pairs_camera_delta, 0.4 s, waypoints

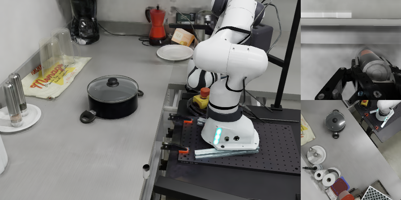R 225 100 1897, -3 92 39, -98 -9 15, 41. Camera 947, 0 -85 -53

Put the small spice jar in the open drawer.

position x=+0 y=+0 z=+0 rotation rx=+0.1 ry=+0.0 rz=+0.1 grip=+17
